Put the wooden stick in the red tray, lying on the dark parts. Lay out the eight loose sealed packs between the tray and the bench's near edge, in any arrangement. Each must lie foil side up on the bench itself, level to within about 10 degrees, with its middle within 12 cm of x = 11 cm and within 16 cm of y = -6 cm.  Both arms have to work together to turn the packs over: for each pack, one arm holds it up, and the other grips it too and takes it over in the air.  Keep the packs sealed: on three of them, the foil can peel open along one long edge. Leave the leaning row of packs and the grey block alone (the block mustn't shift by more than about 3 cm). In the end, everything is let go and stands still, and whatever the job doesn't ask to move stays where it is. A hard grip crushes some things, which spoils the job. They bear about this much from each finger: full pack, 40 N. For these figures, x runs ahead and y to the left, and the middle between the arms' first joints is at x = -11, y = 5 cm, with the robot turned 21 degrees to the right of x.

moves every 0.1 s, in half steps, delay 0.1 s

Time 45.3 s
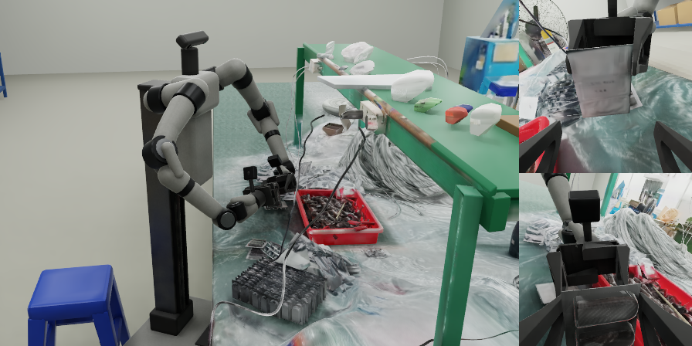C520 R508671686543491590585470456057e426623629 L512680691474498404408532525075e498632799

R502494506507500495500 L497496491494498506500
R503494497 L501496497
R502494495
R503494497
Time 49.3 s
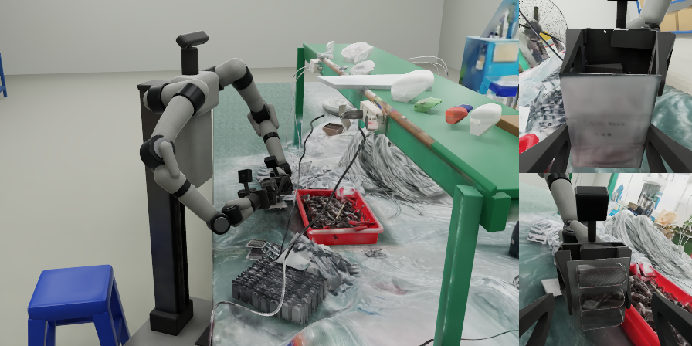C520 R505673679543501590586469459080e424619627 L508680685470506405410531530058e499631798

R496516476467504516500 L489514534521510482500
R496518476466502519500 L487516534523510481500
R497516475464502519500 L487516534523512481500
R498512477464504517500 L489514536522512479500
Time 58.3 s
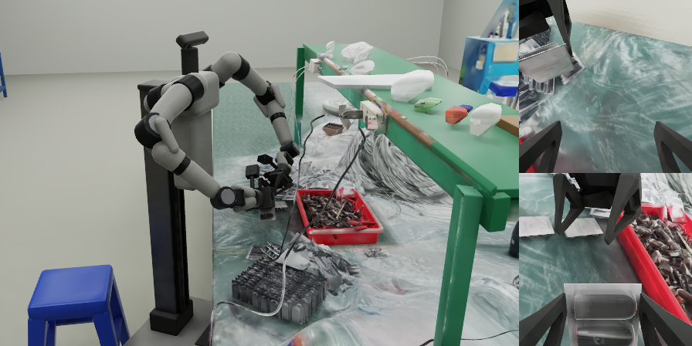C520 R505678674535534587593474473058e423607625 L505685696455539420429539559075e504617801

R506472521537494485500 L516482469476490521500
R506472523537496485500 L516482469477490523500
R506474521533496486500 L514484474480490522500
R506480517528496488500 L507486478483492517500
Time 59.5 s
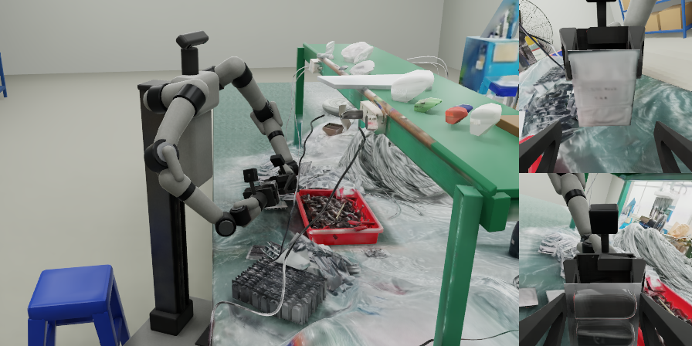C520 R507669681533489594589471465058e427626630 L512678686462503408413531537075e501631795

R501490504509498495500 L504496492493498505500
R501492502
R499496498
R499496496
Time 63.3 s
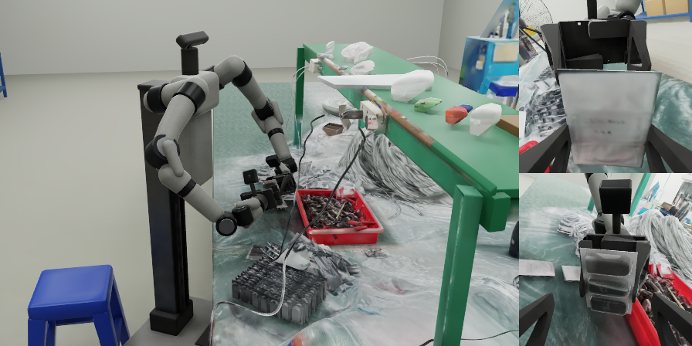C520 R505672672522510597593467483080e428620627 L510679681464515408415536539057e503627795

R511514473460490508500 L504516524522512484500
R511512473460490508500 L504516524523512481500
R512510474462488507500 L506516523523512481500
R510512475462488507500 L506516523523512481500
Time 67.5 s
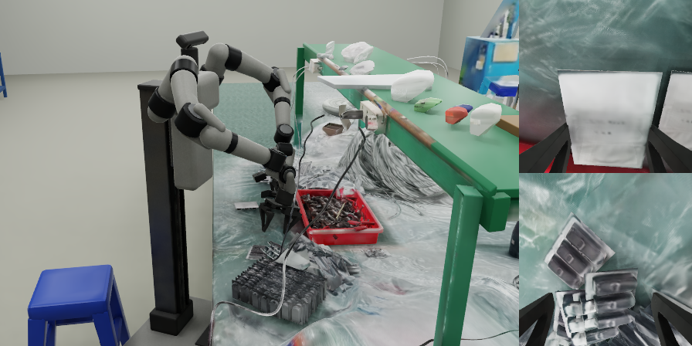C520 R511696644473595483583532545079e451600631 L516700709490599488478509597057e513599787

R493552488498506501500 L497536497518512485500
R489550493498506501500 L501532497518510485500
R492538496 L499526498511506490500
R495528498 L497520497
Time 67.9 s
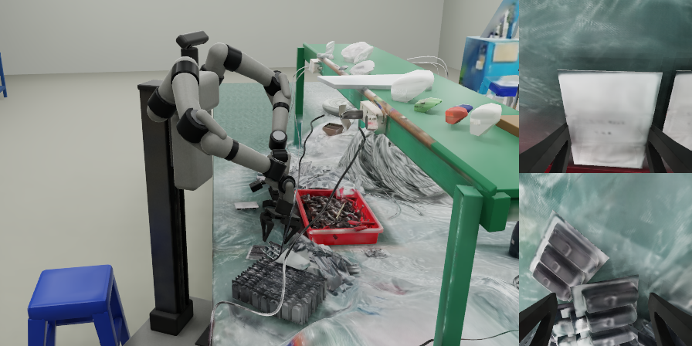C520 R511704642473595482585532541075e452603631 L516706708500600500486500599057e514601782

R493520498 L502516499
R493516498 L503514503
R494512500 L498512501
R494510500 L497510499
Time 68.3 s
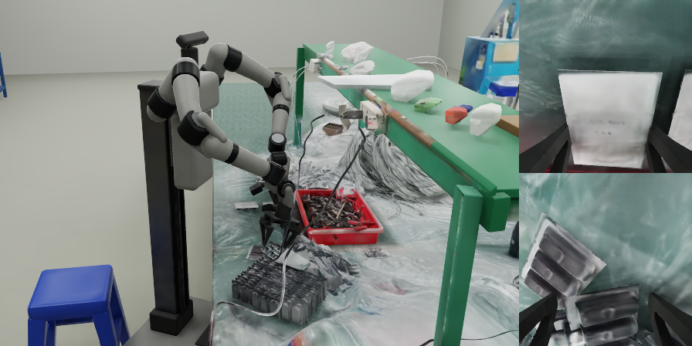C520 R510707641473595482586532540075e452605632 L517707708501600501486499599057e514602780

R494508500501498502495 L498508501499498503514
R496506499501498502495 L498506501499498503512
R496506499501498502492 L498506501499498503508
R494504502500498500492 L498506501
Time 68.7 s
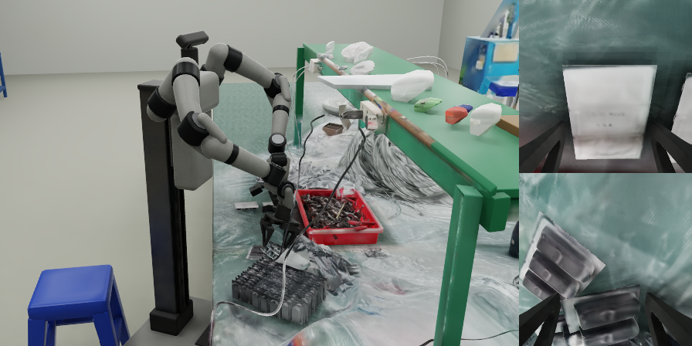C520 R510707641473594482586532540068e452605632 L517708709501600501485499599069e514603780

R495504504501498502492 L498504501
R496504501501498502492
R494504502501498502492
R498502501500500500492
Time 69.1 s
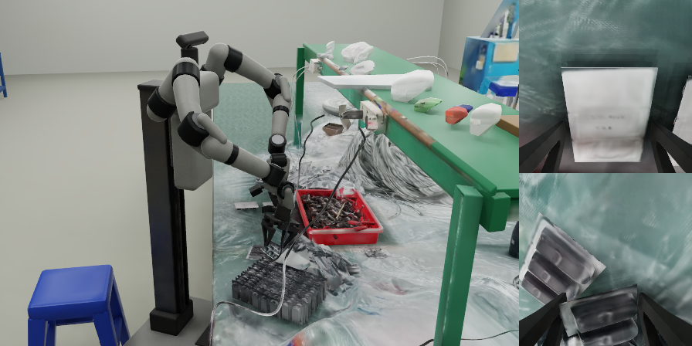C520 R510708641473595482586532540058e452606632 L517709709500600501485499599069e514603780

R498502501500500500495
R497500499500500500495
R486500497500500500506 L499492498
R478498491 L499482498
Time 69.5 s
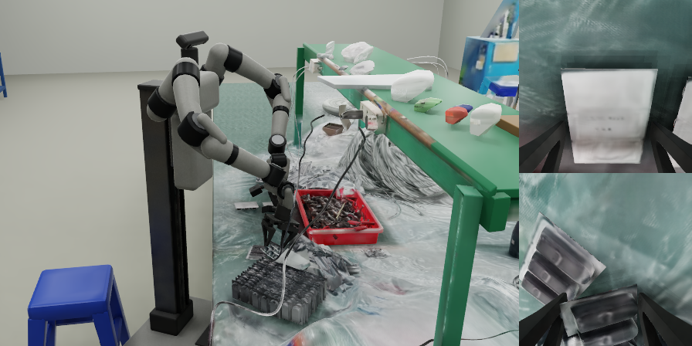C520 R510708641473595482585532541058e452605632 L516709709500600501485499599069e514603781

R473494497 L501478496495498504500
R474492503 L501476491489496506500
R485478505 L507476489486492507507
R499460498 L502480489485492512507
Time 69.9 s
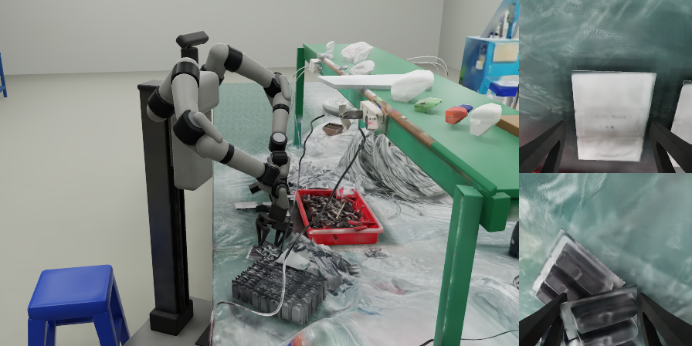C520 R505707642472594483585533542058e449604630 L515706708496600496483503598070e514602782

R507452495505506496500 L501482485483492512505
R506456498509508495500 L501482485483490512500
R503464503519510493500 L495486485481488518500
R504468511526510490500 L493486481479488518500
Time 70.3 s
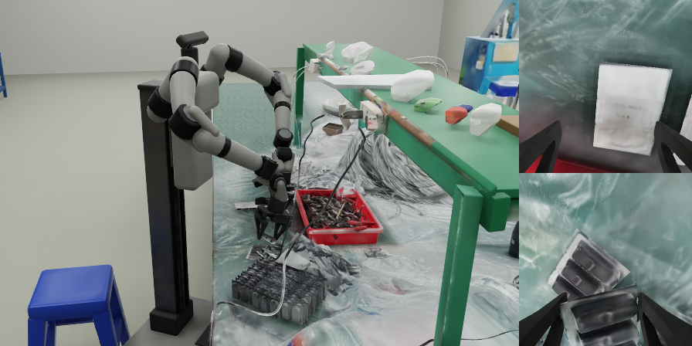C520 R504700644473596491587528541058e445599629 L516701703486597481475515596076e513602787

R507472514532514488500 L498488482479488518500
R502476516535514490500 L496488482477488519500
R500480517535514490500 L498488484476486517500
R498482518535514490500 L499490485479486518500
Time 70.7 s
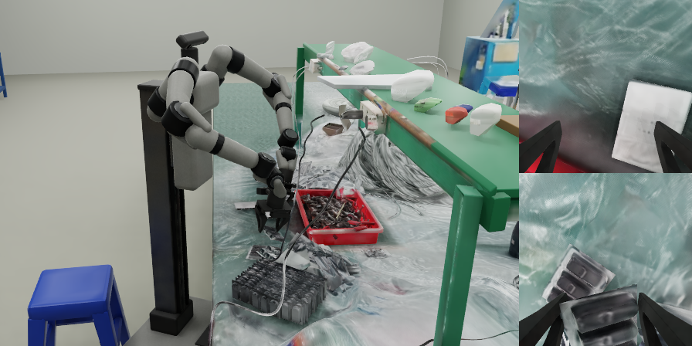C520 R506695648480597512591514539058e441597627 L514698699477591466466526590076e512604790

R501480515535516490500 L496490484479488518500e495512508
R500480513535516490500 L500488481479488518500
R502480512534516488500 L498486482479488518500
R501480515535516490500 L500486481479488518500
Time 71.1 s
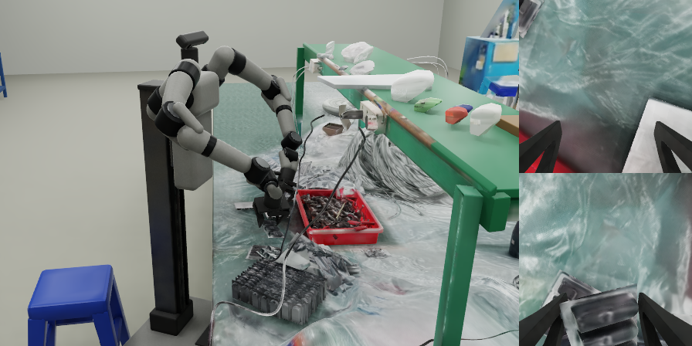C520 R506691653491591541595496530058e437597626 L514695694469579448453535581076e511608792

R501480515535516490500 L498488484479488518500
R503480514535516490500 L498490482479486518500
R503480514535516490500 L498488482479486518500
R503478514535516490500 L496488482477488519500
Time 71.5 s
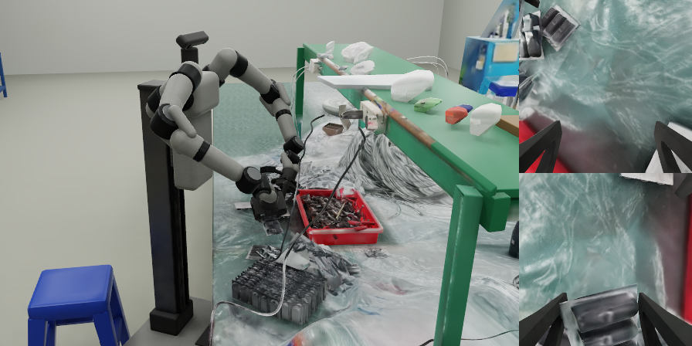C520 R506687657501578562597484518058e434599625 L513692690464566433442540571076e509613794

R504478516535516490500 L498488482476488517500
R504478516534516488500 L498490482479488518500
R504478516536516487500 L495488481479488518500
R503480514536516489500 L498484477477488519500
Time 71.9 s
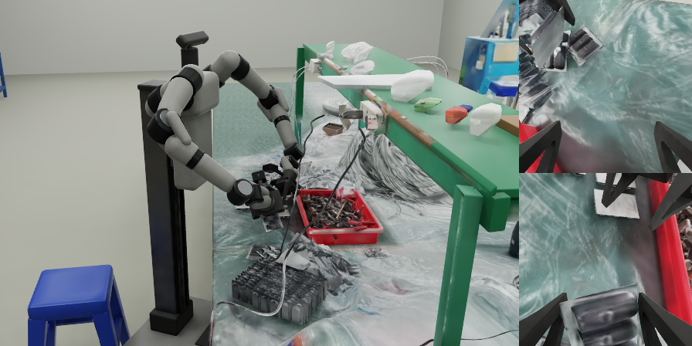C520 R506683661514560579596473504058e432603625 L513690687464550421431542559076e507619794

R504480511535516490500 L493484475477488519500
R505478515535514490500 L494486477477488519500
R506476517536514489500 L494486477477490519500
R506478517536514489500 L496486476477488519500
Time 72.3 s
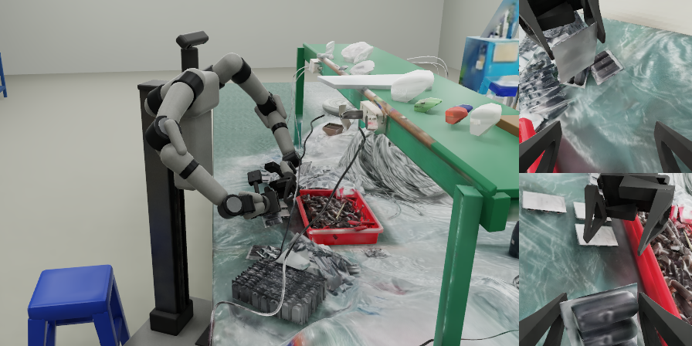C520 R506679664526537589594468486058e430609625 L512687682465531412421541546076e505626793

R505478519536514489500 L496484476476488517500
R504478518536516489500 L493484475476488517500
R506476517535514490500 L496484476477488519500
R506478517535514490500 L496484476477488519500
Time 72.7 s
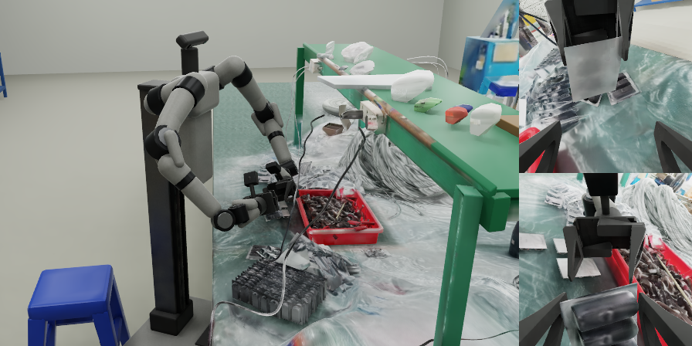C520 R507675668537512592589467469058e429616627 L512684678471512405413537532076e502633791

R506476517536514487500 L496484476477490519500
R504478518536514489500 L496484476477490519500
R502490512521508494500 L496490484485494512500
R501496504508502497500 L497496492495498504500
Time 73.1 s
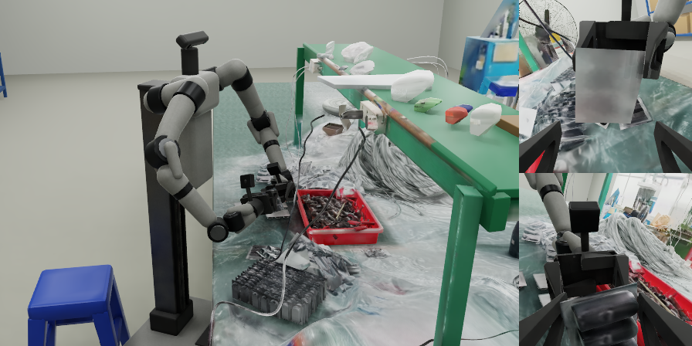C520 R507672671545489589584471454058e428623629 L511681674476496403407530521076e499639788

R505494496 L502496499
R507494495 L504496499
R505494496 L504498499
R505494496
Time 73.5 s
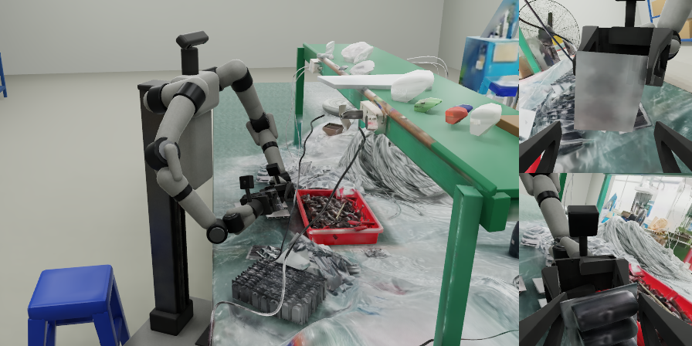C520 R507671671544489589584470454058e428624629 L511681674477495403407530521076e498640788

R503496497
R503496497
R502496499
hold
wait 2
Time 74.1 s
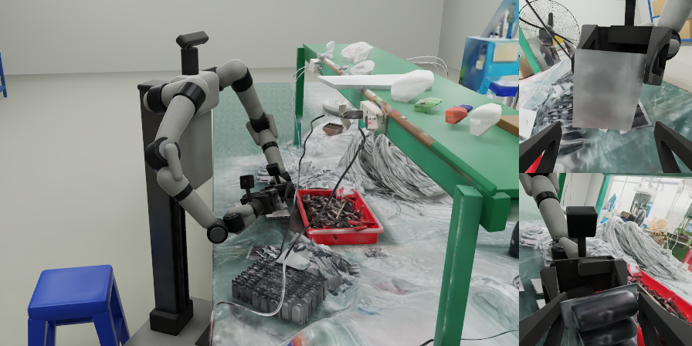C520 R507671671545489589584470454058e428624629 L511681674477495403407530521076e498641787

hold
L495494485497498497500
L492486471494498494500
L489484464492498490500
L485486465492498490500
L489494474496498495500
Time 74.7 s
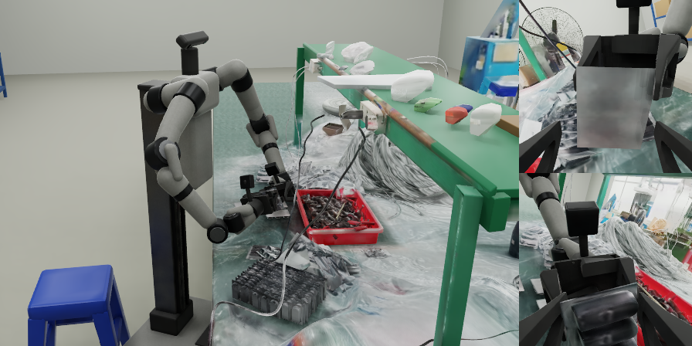C520 R507671671545489589584470454058e428624629 L510678669478492403408536518076e498642785

L491496480
L496498489500500500495
L496500495500500500495
L496502499500500500492
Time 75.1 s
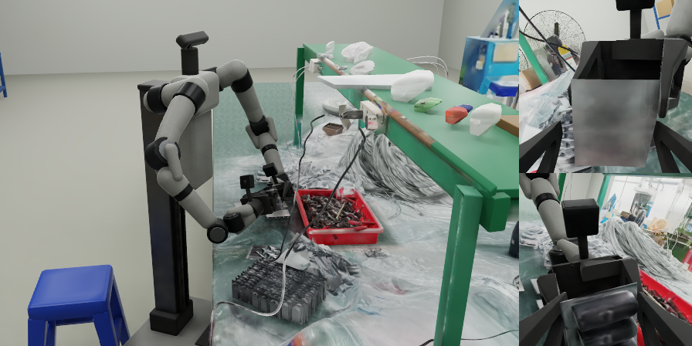C520 R507671671545489589584470454058e428624629 L510678666479492403408536517071e498643783

L496502499500500500492
L497502499500500500492
L497502499500500500492
L497500499500500500492
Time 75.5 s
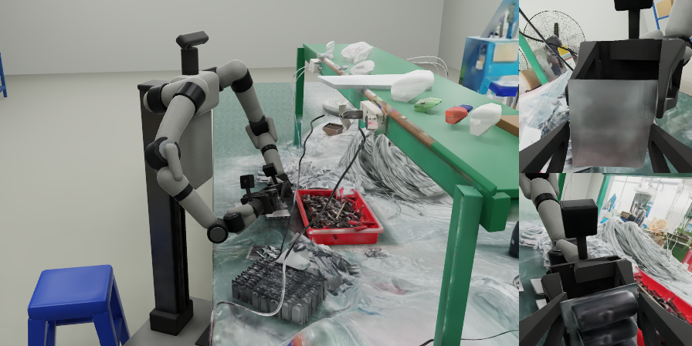C520 R508671670545489589583469454058e428624629 L509678666478492403408536517059e498643783

L499500498500500500492
L500502500500500500495
L500500500500500500495
R500502500500500500514 L499498498500500500506
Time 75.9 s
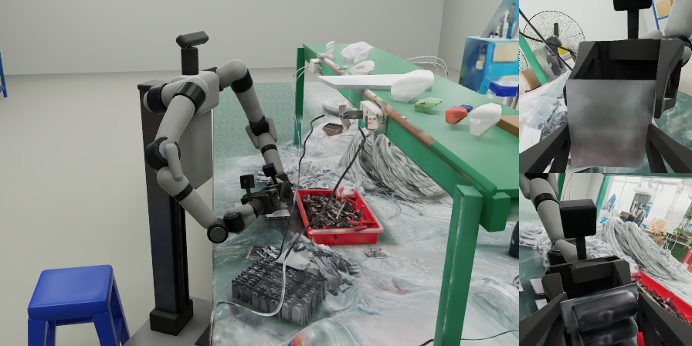C520 R508671670545489589583469454058e428624629 L509678666479492403408536517058e498643783

R500500500498500501513
R500500500500500500508
hold
hold
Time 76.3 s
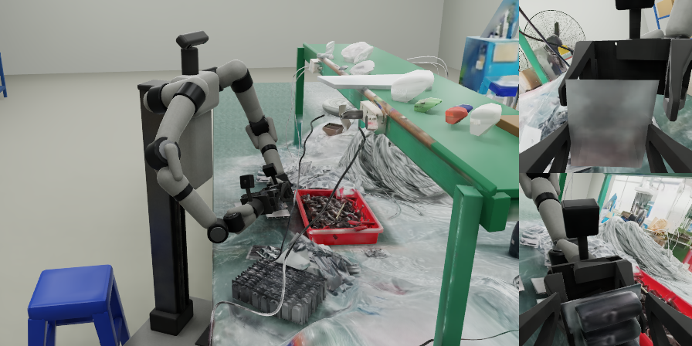C520 R508671671545489589583469454070e428624629 L509678666479492403408536517058e498643783

hold
R491502482498500501500 L498502507
R484506461496498501500 L498502513503502497500
R484512457485494505511 L497504520508504493500
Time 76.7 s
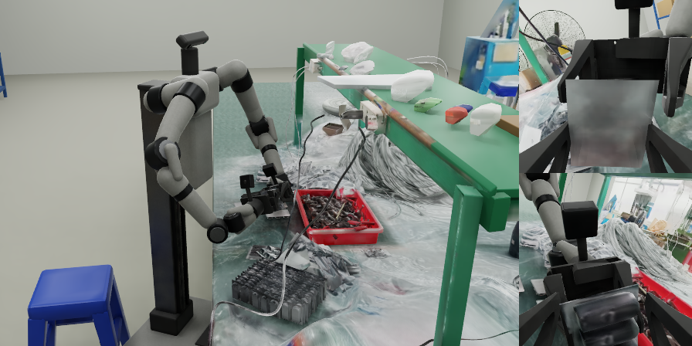C520 R507671668543489590584469456070e428623629 L509678666479492403408536517058e498642784

R490516461477492508511 L496512525514506491500
R496512472471488508507e496474489 L495512527517506488500
R502514471469486509500e498472490 L492510526518508485500
R502514476467484510500 L489512527520510484500
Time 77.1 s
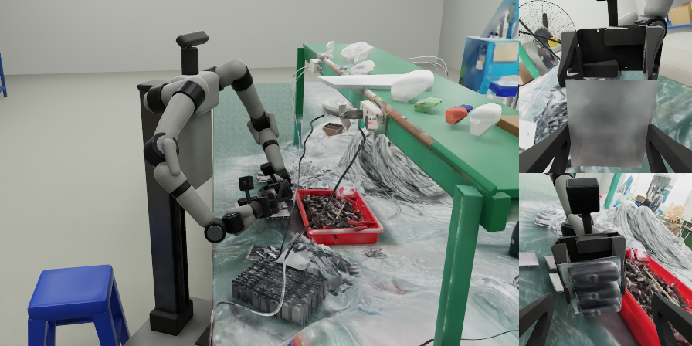C520 R506673661538507592588465467080e428618627 L507680671474504403412541525058e500638788

R502518482464482513500 L491514529522510484500
R504516477462484514500 L490514531523510481500
R506512475464486511500 L487516530525512480500
R504512477464484511500 L487516530526512482500
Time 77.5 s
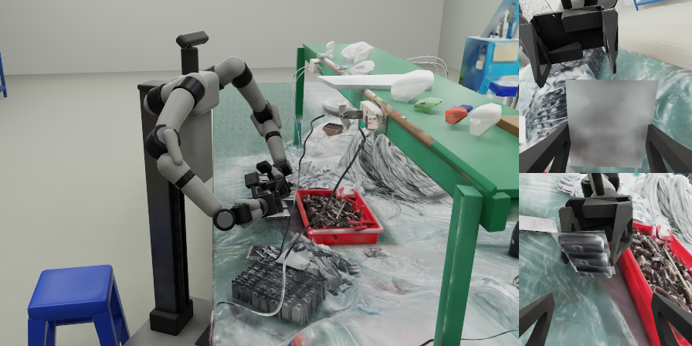C520 R506677658525533591594467487080e430612625 L504683676469521407419545537058e503630793

R504512482465484510500 L488514532526512482500
R506512481465484510500 L488514532525512480500
R505514479464482513500 L488514532525512480500
R506514481464482513500 L487514530525512480500
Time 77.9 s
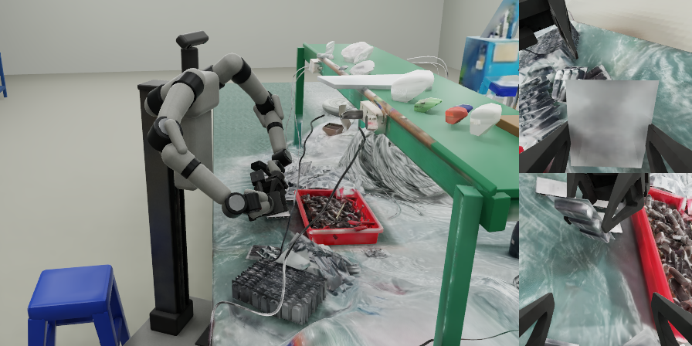C520 R507680653511556582596474505080e432606625 L501686681466541415428547551058e505622796

R508510482465484510500 L487514530525512480500
R505510485465482510500 L488514532526512482500
R505512483465482510500 L490514531526512482500
R509510484465482510500 L490514531525512480500
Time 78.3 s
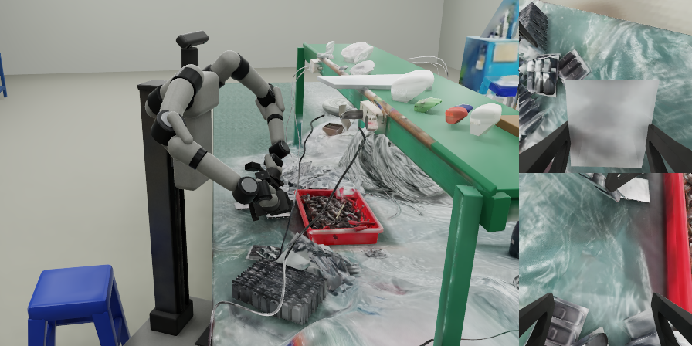C520 R507683649498575566596484521080e435602625 L498689686466559427439545565058e507615797

R509510484465484510500 L487512530523512481500
R509510484465484510500 L487512530524512483500
R507512483465482510500 L490512531526512482500
R507512483466482512500 L490512531525512480500
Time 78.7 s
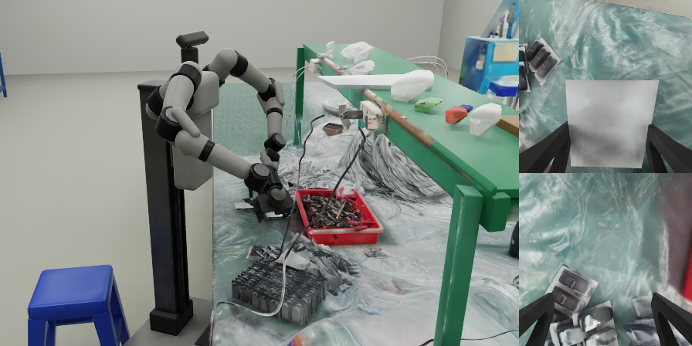C520 R508685645485588545594498535080e439600625 L495692692468574441450540577058e508609797

R509510484466484512500 L489510527523512481500
R509510484465484510500 L489512527524512483500
R510508486465482508500 L485510524524512483500
R509510484465482510500 L485510524525512480500
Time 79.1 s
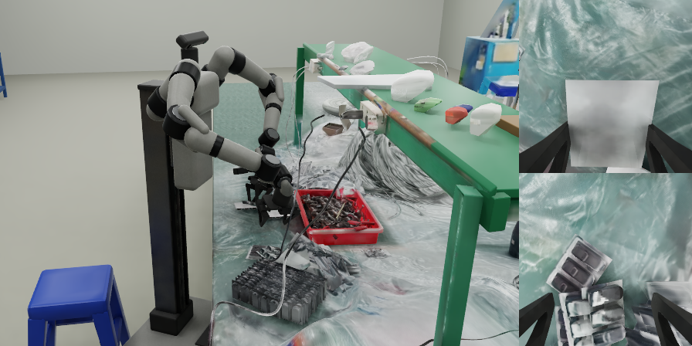C520 R509688641474594520589515544080e443599627 L493695698475586457460532586058e509605795

R511508483465484510500 L484510525523512481500
R511508483465484510500 L485508524524514483500
R508508482467484510500 L487508524522512484500e512480468
R508506493479490506500e531484516 L494502513513508489500
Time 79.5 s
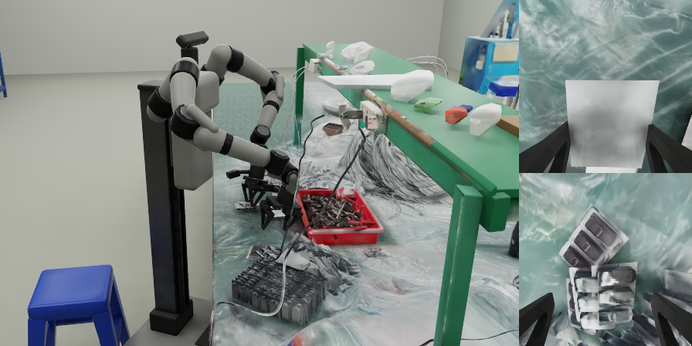C520 R510690637466594494581533549080e448599629 L489698704483595474470521593058e511602791

R504508499490498502500e524482513 L496500508510506492500
R504508494 L497502510510504492500
R507508495 L494502506508506493500
R501512497 L492502507508506497500
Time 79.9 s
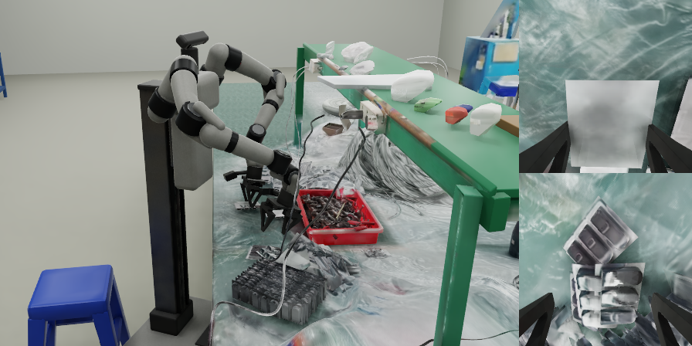C520 R509692637464593489579536549080e451598631 L488698705486597480474516595058e512600787

R501512497 L498502507505504496500
R499514498e511494507 L501502508505502496500
R499514498e513492508 L497504510507502495500
R500510500 L496500506507502495500
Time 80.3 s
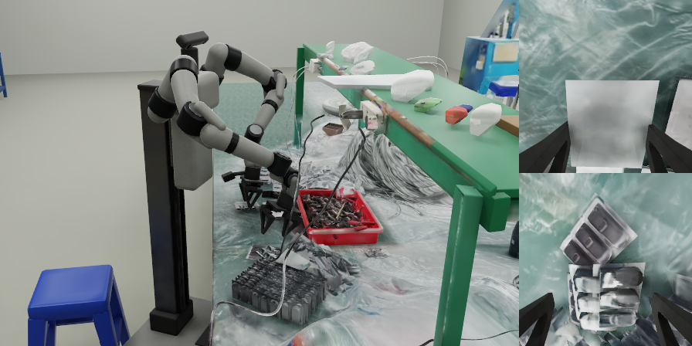C520 R508695636463592489579537548080e452598631 L488699706489598483476514596058e512600786

R509500501 L495500504
R506498500
R504500499
R504500499
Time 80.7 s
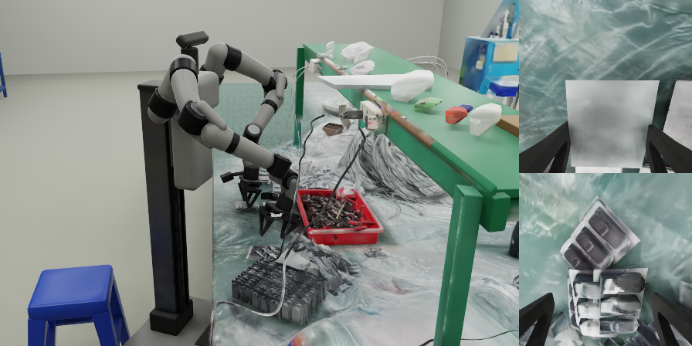C520 R508695637464593489579537549080e453597631 L487699706489598485477513596058e513600785

R504498499
R506498498
R504500499
hold
hold
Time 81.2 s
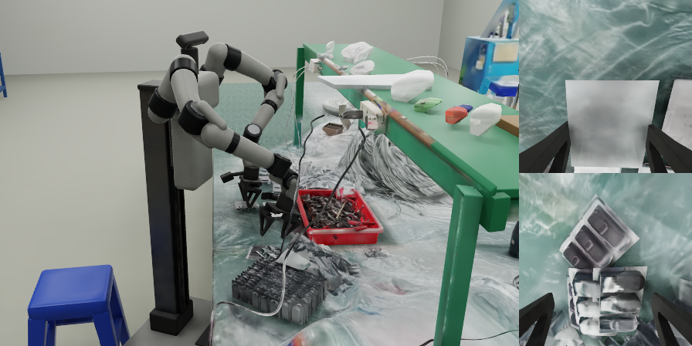C520 R509695636464593489580536548080e453598631 L488699707490598485477512597058e513601783

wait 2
R500522500502504495495 L501516502509504495500
R501544502507508489495 L503530501517508488500
R496554499507510489500 L501536497520512484500
R491552499507512491500 L499532496520512484500
R493538498504508494500 L497524497510506492500
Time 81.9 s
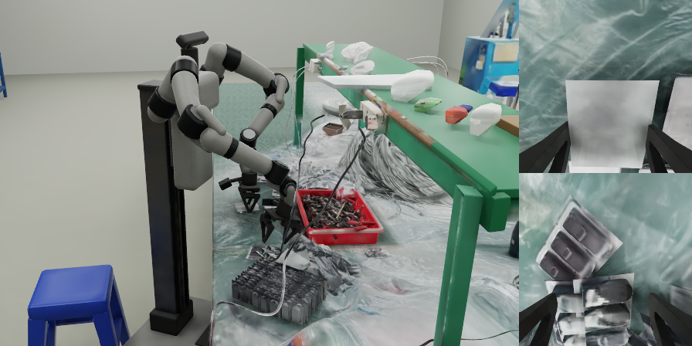C520 R510704638472596496585527545075e452601631 L488705708499600499484501599058e514603777

R492528495 L498518494
R492518495 L501514497
R492514496 L499514496
R497510499 L494510496
